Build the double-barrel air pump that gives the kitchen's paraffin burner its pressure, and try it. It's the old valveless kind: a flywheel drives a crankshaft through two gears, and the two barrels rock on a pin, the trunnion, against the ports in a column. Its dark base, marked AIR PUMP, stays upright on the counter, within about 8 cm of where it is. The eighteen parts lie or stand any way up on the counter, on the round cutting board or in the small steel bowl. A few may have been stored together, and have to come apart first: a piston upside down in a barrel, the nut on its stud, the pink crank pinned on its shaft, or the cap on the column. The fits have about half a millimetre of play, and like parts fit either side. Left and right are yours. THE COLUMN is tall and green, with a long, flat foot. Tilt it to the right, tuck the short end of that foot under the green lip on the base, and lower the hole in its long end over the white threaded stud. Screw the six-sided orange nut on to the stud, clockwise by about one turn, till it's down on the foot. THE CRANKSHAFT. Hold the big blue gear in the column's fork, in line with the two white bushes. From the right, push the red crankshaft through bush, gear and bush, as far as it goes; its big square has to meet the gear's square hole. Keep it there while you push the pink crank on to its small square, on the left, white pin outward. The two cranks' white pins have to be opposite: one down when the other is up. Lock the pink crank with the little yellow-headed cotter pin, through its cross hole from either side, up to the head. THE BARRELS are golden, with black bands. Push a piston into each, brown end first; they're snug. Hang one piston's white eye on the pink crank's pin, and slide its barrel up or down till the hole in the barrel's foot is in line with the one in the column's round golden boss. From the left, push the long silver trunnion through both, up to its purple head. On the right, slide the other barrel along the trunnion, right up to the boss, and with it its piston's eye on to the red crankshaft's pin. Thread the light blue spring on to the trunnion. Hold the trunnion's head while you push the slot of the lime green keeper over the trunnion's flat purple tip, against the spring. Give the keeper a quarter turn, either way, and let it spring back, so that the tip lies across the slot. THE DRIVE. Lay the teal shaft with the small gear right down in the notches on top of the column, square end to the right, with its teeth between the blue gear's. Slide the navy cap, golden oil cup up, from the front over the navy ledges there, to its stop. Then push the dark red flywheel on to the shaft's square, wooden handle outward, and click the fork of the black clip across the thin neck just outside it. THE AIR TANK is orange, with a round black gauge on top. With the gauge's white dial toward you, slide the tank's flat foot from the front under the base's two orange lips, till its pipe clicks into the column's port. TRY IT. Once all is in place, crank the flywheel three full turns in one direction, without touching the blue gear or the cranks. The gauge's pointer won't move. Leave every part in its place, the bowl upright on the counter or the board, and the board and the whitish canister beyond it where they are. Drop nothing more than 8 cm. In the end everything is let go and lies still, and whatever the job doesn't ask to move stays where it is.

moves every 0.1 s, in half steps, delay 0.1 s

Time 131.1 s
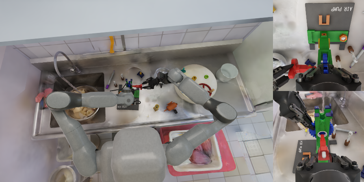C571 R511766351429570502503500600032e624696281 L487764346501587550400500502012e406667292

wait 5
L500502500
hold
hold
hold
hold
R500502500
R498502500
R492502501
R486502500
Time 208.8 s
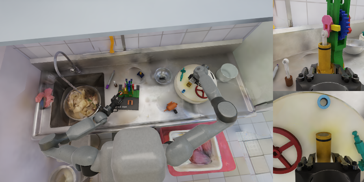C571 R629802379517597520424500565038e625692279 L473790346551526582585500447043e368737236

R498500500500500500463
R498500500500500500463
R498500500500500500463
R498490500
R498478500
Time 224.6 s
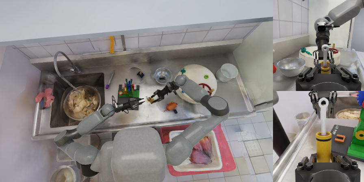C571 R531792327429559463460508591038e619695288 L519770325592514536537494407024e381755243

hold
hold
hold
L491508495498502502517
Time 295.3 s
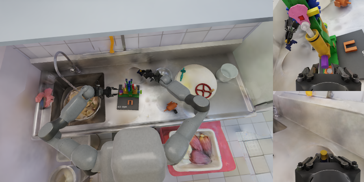C571 R509803406433550554562499578018e607722297 L463796351571565526498540408036e370730254

hold
hold
hold
R498486498502498502490 L498484500500502498520
R495474495502496504490 L496468498502504498520
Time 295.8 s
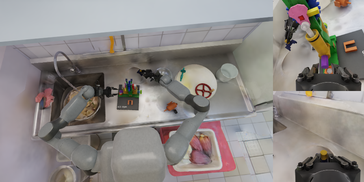C571 R509803406432550554562500578018e607721297 L463795350572565525497539408042e369729253

R487438488505492509490 L490430499508506497514
R480410484509488513490 L490398497511510493500
R477382477512486516490 L487372490513512491500
R477372473512484516490 L484362484515514492500e483482472
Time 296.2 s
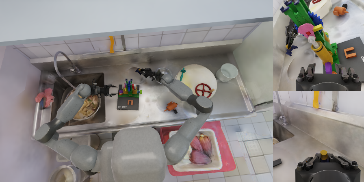C571 R505787402424542551556501583018e611718294 L461777348576560524493544411055e367725250

R474366463514482514490 L476364465511514491500e483482460
R474368461514484514490 L470370450507514489500
R470372450515482512490 L454420432493508489500
R468376446515482510490 L444460425481502488500
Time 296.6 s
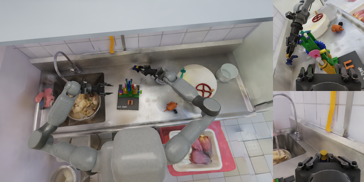C571 R499762394415530543545498589018e617712290 L455753338583553518488548413055e363719241

R463380439517482508490 L443524419467494490500
R460384433517482508490 L445560423461486491500
R451394422515480506490 L456584432461484493500
R445400417516480504490 L462586445464484496500
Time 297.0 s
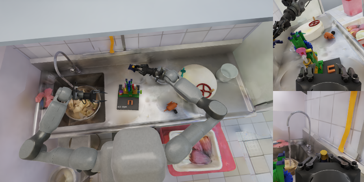C571 R491739381409521535533490594018e621707286 L445761323586551511497525403055e360715230

R436416408516482502490 L474564467476488497500
R429426403516482500490 L480544482486490500500
R424448392514480498490 L491518495494494501500
R420460390513480495490 L494508497
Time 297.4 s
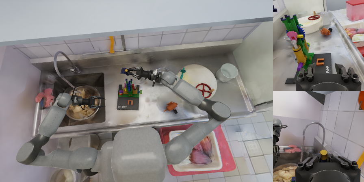C571 R478725362405517525522480596018e621704285 L441771318585551510504513401055e359713225

R417494385509480493490
R415516383507480491490
R422554390500482486490
R426576397496484485490
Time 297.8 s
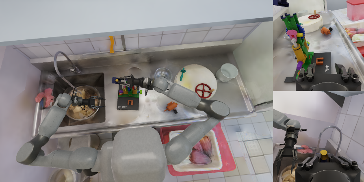C571 R464726344404522516510475596018e619704288 L441771318585551510504513401055e359713225

R436600414492488483490
R443618421490490481490
R454628432490492481490
R460632433488494480490
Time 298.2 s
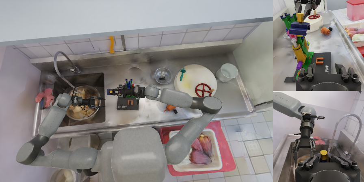C571 R452748328407535508500479598018e611707296 L441771318585551510504513401055e359713225

R469624442488496480490
R474610449490496483490
R482578466493496487490
R488554478495498491490
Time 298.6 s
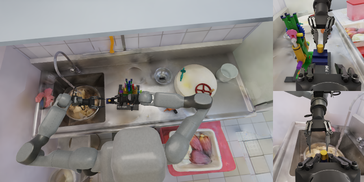C571 R448766319411545504497485599018e605711301 L441771318585551510504513401055e359713225

R493526491e491518505
R499514494e498514500
hold
hold
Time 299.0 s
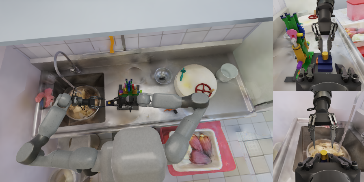C571 R446771317412548503496487599018e602713303 L441771318585551510504513401055e359713225

hold
L510504501
L518510500
L528512499
L529514497
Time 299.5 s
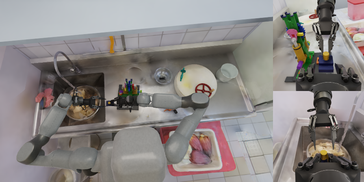C571 R446771317412548503496487599018e602713303 L443772318585551511505513401055e359714226

L524510499
L520510498
L516506498
L514506498
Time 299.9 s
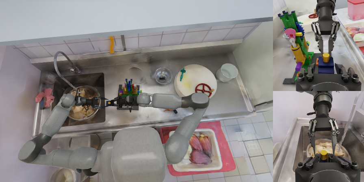C571 R447771317412548503496487599018e602713303 L446774319585551511505513401055e360715227

L512506499
L514506498
L514504498
L514504498
